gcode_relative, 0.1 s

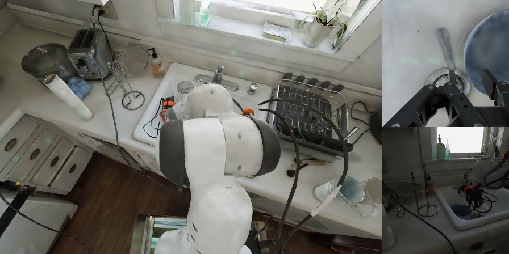R 571 83 -48, 12 2 -99, 99 5 12, 40. Camera 97 35 815, 45 2 -89, 4 -100 0

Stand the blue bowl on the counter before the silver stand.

G91 G1 X0.0 Y0.0 Z0.0 A0.0 B0.0 C0.0 S39.6
